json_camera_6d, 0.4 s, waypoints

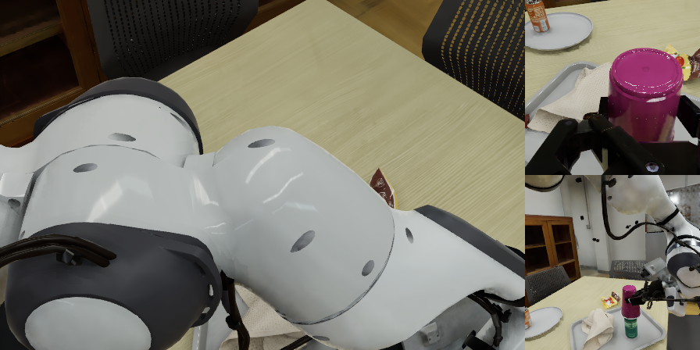R 161 176 872, -39 -31 87, 90 -33 29, 66. Camera 977, 0 -65 -76
{"arm": {"position": [0.161, 0.176, 0.872], "rotation": [-0.199, -0.891, -0.408, 0.897, -0.333, 0.290], "gripper": 0.066}}

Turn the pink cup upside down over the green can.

{"arm": {"position": [0.161, 0.216, 0.918], "rotation": [-0.201, -0.888, -0.413, 0.895, -0.339, 0.291], "gripper": 0.066}}
